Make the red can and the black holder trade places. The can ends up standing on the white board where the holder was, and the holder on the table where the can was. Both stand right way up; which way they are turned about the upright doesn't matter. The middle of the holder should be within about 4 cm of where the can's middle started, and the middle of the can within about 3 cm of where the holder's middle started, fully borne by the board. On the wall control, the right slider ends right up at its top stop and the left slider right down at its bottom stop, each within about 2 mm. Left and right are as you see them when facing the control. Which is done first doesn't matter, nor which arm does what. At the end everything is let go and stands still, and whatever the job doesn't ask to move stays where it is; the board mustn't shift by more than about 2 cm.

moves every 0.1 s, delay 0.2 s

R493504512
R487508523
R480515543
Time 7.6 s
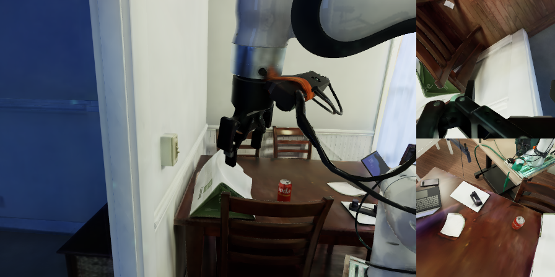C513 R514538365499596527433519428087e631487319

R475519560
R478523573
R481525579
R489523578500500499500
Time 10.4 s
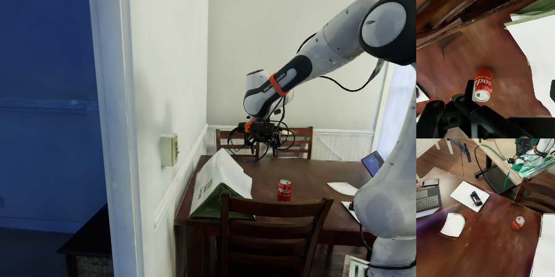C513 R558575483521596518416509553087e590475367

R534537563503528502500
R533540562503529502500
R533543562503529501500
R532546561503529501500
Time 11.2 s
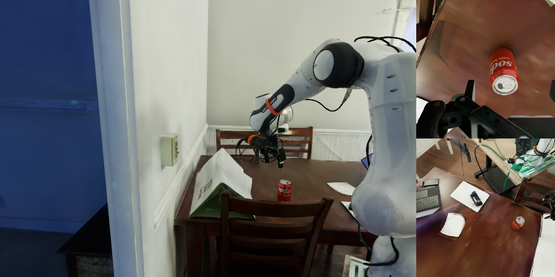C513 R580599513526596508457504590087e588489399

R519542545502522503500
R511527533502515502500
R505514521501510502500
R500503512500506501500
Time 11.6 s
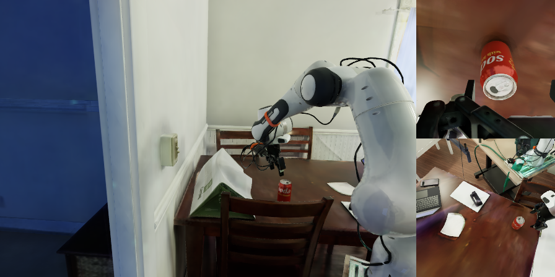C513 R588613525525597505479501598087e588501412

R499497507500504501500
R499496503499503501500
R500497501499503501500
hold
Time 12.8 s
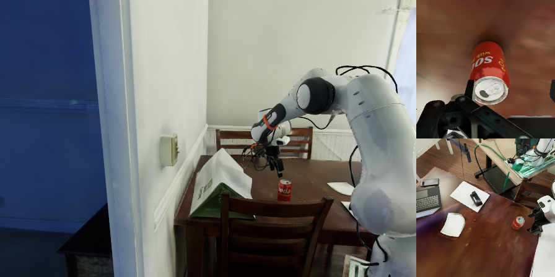C513 R588615529524597504486500599087e587506416

R520502487
R523506484
R523509483
R516510486
R510512490501497501500
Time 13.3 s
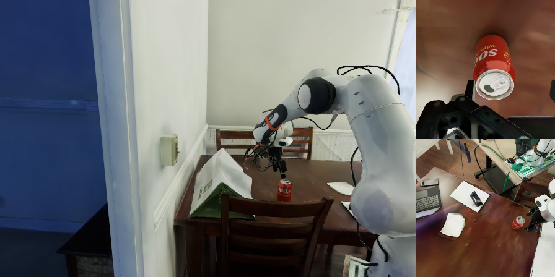C513 R593617527525597502488501599087e588506416

R505513492502496501500
R504514495502496501500
R504519497502496501500
R506523499502496501500
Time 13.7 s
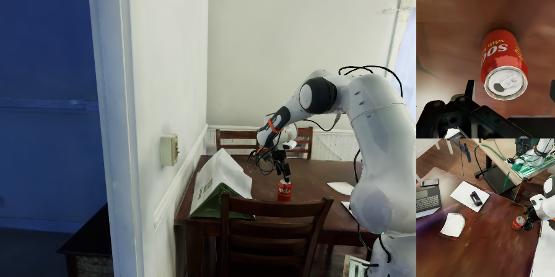C513 R597621525525597501489502599087e590506416

R506525500502496501500
R506524501502496501500
R505520501502496501500
R504516501502496501500
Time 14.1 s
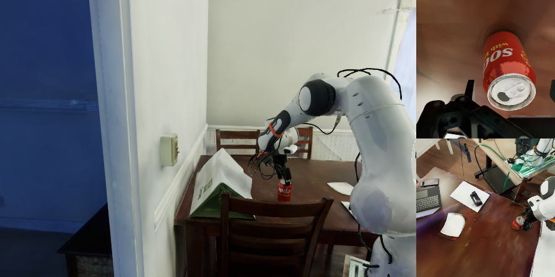C513 R598626525525597501489502599087e590507417

R503513501502496501500
R503511500502496501500
R503511500502496501500
R503511500502496501500
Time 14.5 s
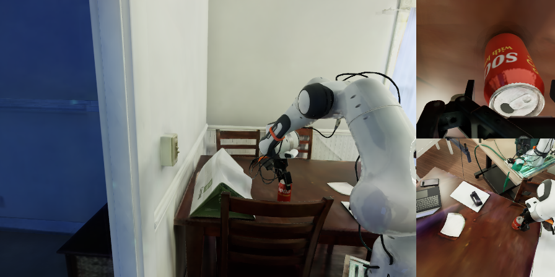C513 R599631524525597500489502599087e590510419

R502509500502496501500
R501507500502496501500
R501504500503496501500
R500503500503496501500
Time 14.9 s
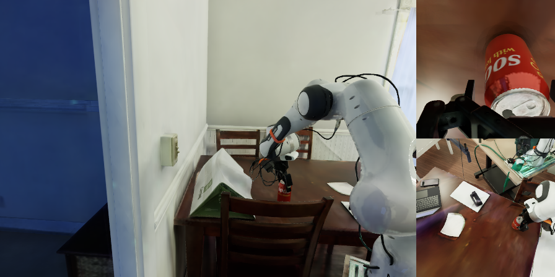C513 R600633524525597500489503599087e590511420

R501501499502496500500
R501500498501497500460
R501497498500498500460
R501496498500499499460
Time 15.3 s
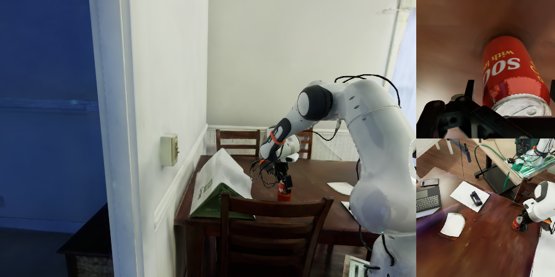C513 R600635525524597503487500599086e590511420

R501495498500500499460
R500496498500500499460
R500498498500500499460
R500499499500500500460
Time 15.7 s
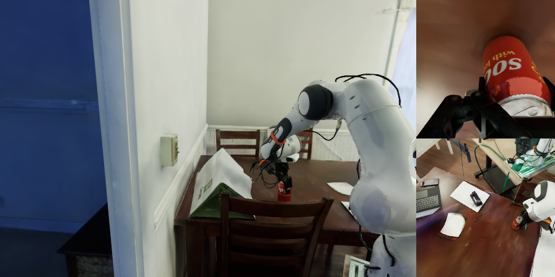C513 R600635525524597503485500599064e590510419

R500500499500501500460
hold
hold
hold
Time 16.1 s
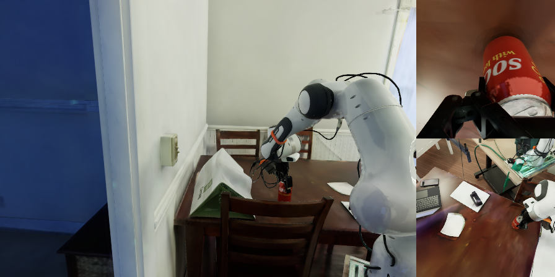C513 R600634524524597503485500599064e590510419

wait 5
R501487502
R503474503
R516471509500494500490
R529473514499488500490
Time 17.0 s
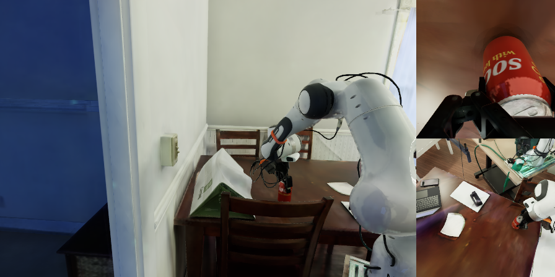C513 R600633524524597504486500599064e591509419

R532481513497487499490
R537491516497484499490
R538498520497483499490
R539501525498481500490
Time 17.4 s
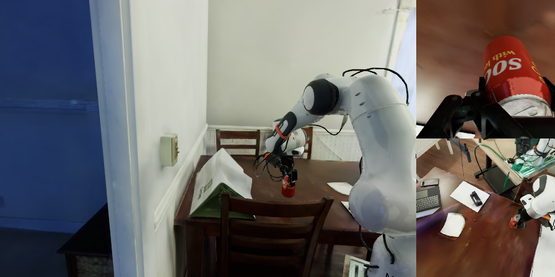C513 R607625528524597507478498598064e594507417

R528504523498485500490
R529506527499484500490
R530507530500482500490
R535508534500480501490
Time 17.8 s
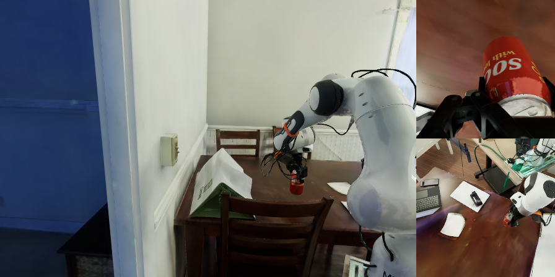C513 R618623531523597509465500594064e599508418

R528508528500485501490
R531508529500485501490
R532508531500483501490
R535507534500481501490
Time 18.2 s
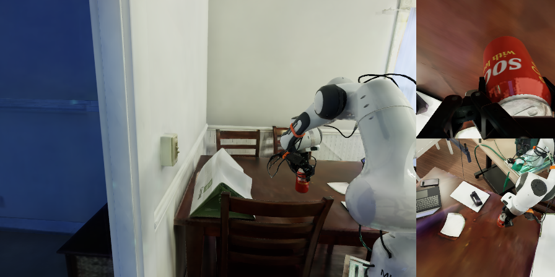C513 R628624536522597511452501588064e604511420

R539508536500480501490
R538510534500481501490
R532512531500483501490
R520519524499488502490
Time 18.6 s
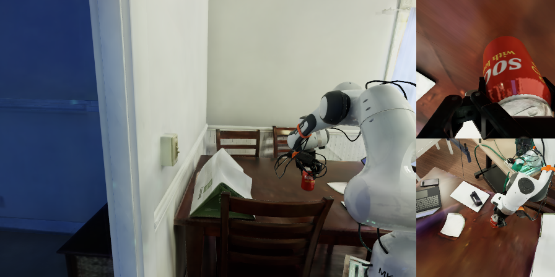C513 R639623543521597515439501579064e610516422

R509523518499492502490
R502525514499495502490
R498520511499496502490
R498517510499497502490
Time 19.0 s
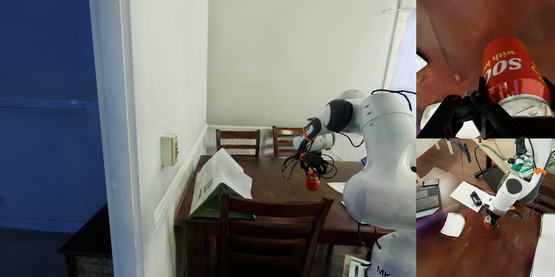C513 R646626547519597517431501573064e615523425

R499514509500497502490
R499514508500497502490
R499515507500497502490
R499516507500497502490
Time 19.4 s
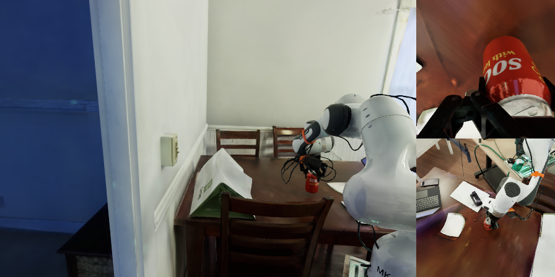C513 R646630548519597517431501572064e615526426

R499513507500497502490
R499511507500497501490
R499508507501497501490
R498507507501497501490
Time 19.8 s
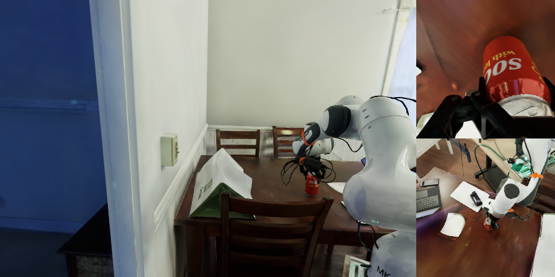C513 R646632548519597516431501572064e615527426

R499507506501497501490
R499507505500497501490
R499507505500497501490
R499507505500497501490
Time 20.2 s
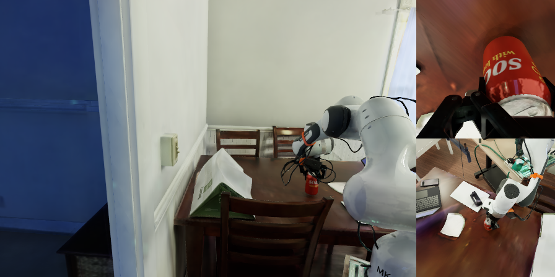C513 R646632548519597517431501572064e615528426

R499507505500497501524
R499507505500498501524
R499505505501499501524
R500502505501499501517
R500501503500500500507
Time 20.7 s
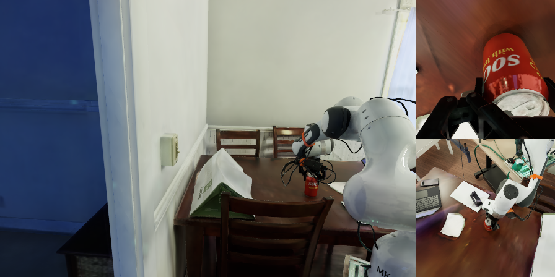C513 R645634548518597517429501571075e615529427

hold
hold
hold
R500499497
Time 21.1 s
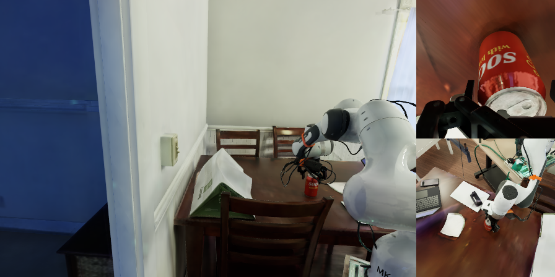C513 R645634550517597518429500570088e615530427

R500499497
R500499497
R500499497
R500499497
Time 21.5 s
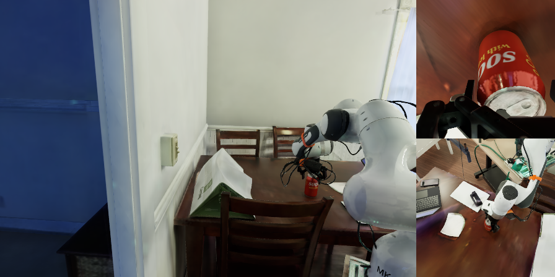C513 R645634550517597518429500570088e615530427

R500499497
R500499498
hold
hold
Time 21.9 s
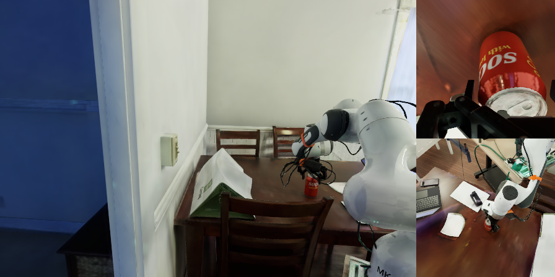C513 R646635549518597517429500570088e615530427

hold
R500485499
R500471499
R500454499
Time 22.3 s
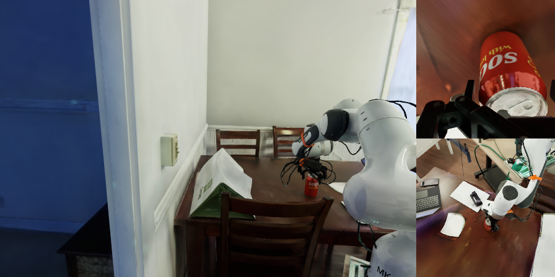C513 R646634549518597517429501570088e615530427

R499443498
R502447493500501501500
R506456488500502501500
R511475481499510501500
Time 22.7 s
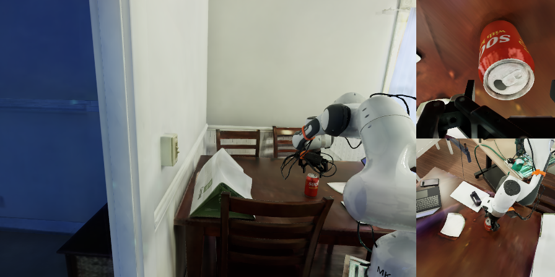C513 R646623550518597517430500571088e614525426

R516490474499517501500
R521502469499523501500
R523508467499526500500
R523511465499528500500
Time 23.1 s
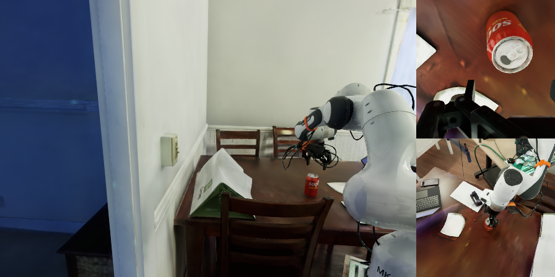C513 R650613548519597516438500578088e614520423

R523510464500528500500
R522510464500528500500
R523509464500528500500
R522508464500528501500
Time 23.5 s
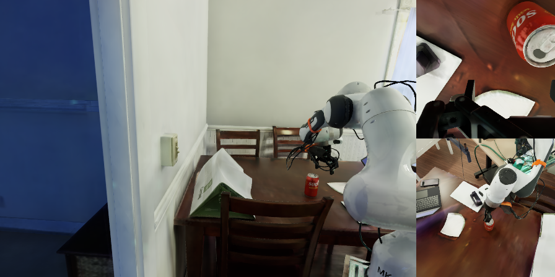C513 R658616540523597509461500592088e614518422

R522508464500529501500
R522509465500529501500
R522509465500529500500
R521510466500528500500
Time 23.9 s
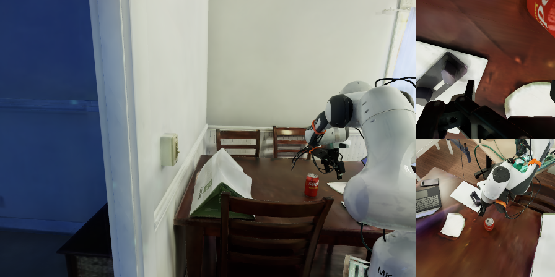C513 R667619531524597502488500599088e615516422

R521510466500528500500
R521510467501528500500
R522510467501528500500
R522511467500528501500
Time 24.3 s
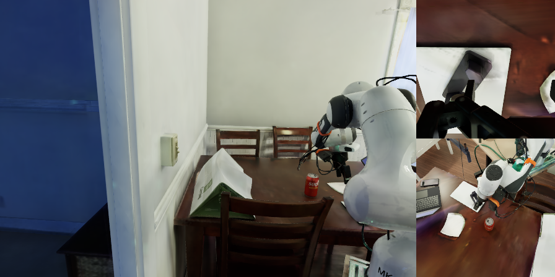C513 R675622523524597495517501599088e616516421

R522512467500528501500
R522513469500528501500
R523515470501528500500
R516513479501520500500
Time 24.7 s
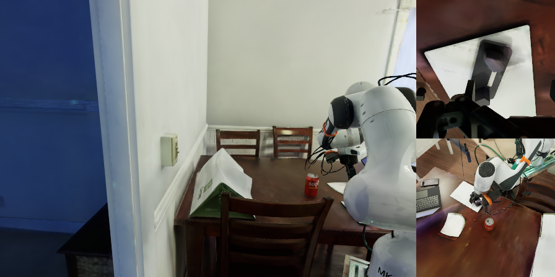C513 R682623514522597489543501590088e617516421

R509511487501512500500
R502509494500506501500
R499507497500504501500
R499506498
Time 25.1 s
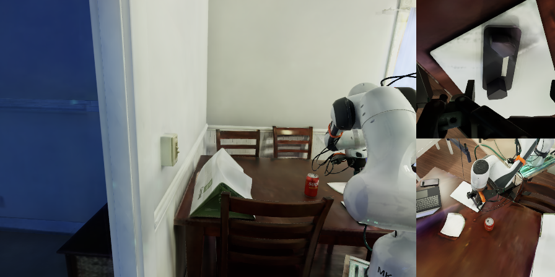C513 R687625508520597485559500580088e618516421

R500506499
R500506499
R500505500
R500503501
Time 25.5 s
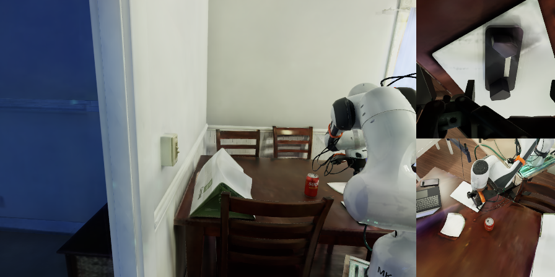C513 R687626507520597484561500579088e619517421

hold
R501500502
R501499502
R501498502
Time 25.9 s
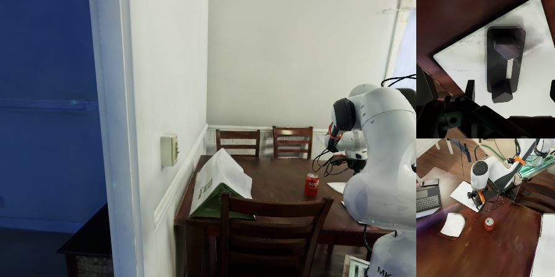C513 R687627507519597484562501578088e619517421

R501498502
R501499502
hold
hold
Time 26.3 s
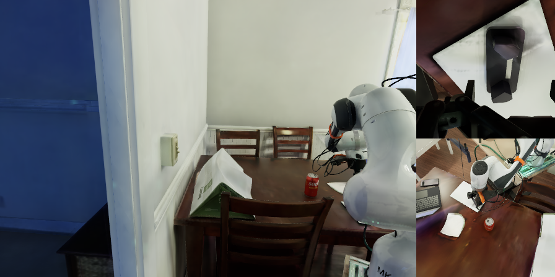C513 R687627507518597484562501578088e619517421

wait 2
R504514498
R507528496
R511541494
R512546493
R511543494
R507530497
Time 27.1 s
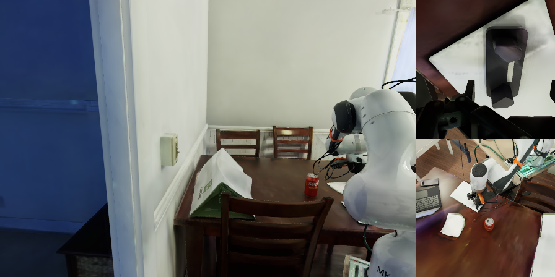C513 R688633506519597484562501578088e620520422

R505523499
R504517501
R504516502
R504515502
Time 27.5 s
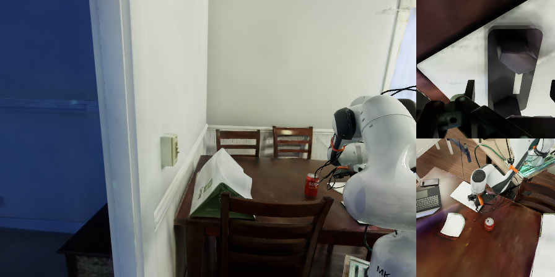C513 R691643503519597483562501578088e622525423

R503512502
R503511502
R502510502
R502510502
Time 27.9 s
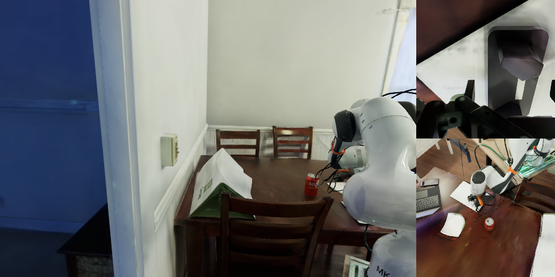C513 R692647503519597483562501578088e623527424

R501511501
R501511501
R501508501
R501506502
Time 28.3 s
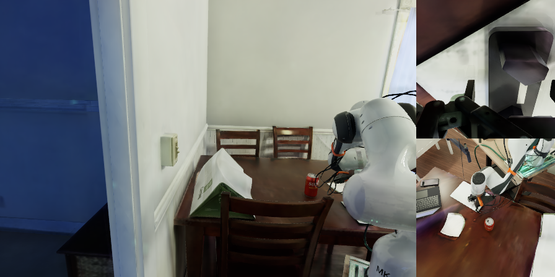C513 R692649502519597483562501578088e623528424

R501503502
R501502503
R500502503
R500502503
